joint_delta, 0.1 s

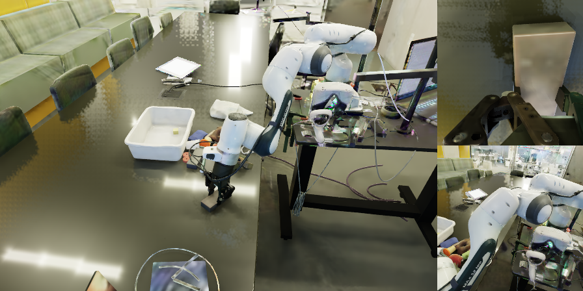R joints 48 79 5 -55 -8 154 5, 515 654 19, 21 27 -94, -78 63 1, 45. Camera 386 1437 833, 12 -81 -58, -99 -14 0

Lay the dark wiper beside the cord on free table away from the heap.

R498501499514500479497461
